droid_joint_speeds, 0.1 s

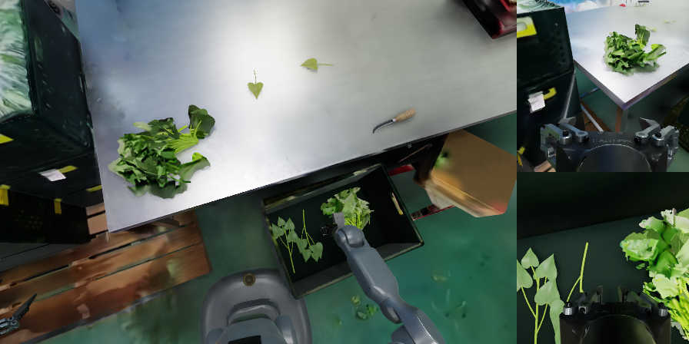R joints -64 47 6 72 51 -41 4, 333 -412 -381, 22 1 -98, 0 -100 -1, 27. L joints 117 -38 -108 -93 -35 25 76, 303 571 161, 70 -38 -61, -50 -87 -3, 101. Camera 300 -48 899, 27 -7 -96, -17 -99 2

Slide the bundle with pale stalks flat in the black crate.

[0.57, 0.50, -0.42, -0.54, 0.41, 0.04, 0.62, 0.75, 0.00, 0.00, 0.00, 0.00, 0.00, 0.00, 0.00, 0.00]
